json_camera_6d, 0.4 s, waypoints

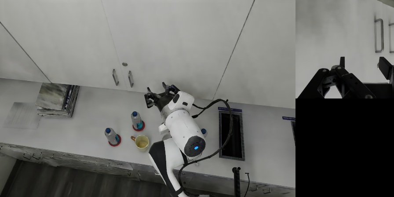R 35 -47 861, -29 -55 78, -94 33 -12, 63. Camera 1408, -7 -50 -87
{"arm": {"position": [0.035, -0.047, 0.861], "rotation": [0.195, 0.767, 0.611, -0.936, 0.332, -0.119], "gripper": 0.063}}

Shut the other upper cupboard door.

{"arm": {"position": [0.030, -0.011, 0.850], "rotation": [0.185, 0.773, 0.607, -0.936, 0.328, -0.132], "gripper": 0.088}}
